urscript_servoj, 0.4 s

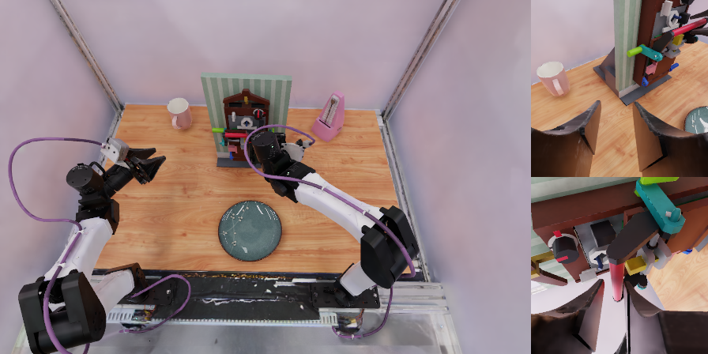R joints 43 90 69 -5 29 109, 397 -14 265, 91 17 -38, -39 1 -92, 22. L joints 15 60 28 37 52 -3, 332 253 255, 80 -60 4, -60 -80 -1, 38. Camera -120 -49 917, 50 -1 -86, 1 -100 2
servoj([0.7505, 1.5722, 1.2070, -0.0814, 0.5138, 1.8976]) # right
rq_move(188) # right
servoj([0.2590, 1.0459, 0.4885, 0.6412, 0.9076, -0.0518]) # left
rq_move(142) # left

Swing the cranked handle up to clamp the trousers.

servoj([0.7112, 1.6360, 1.3246, -0.2263, 0.4758, 1.9366]) # right
rq_move(189) # right
rq_move(143) # left
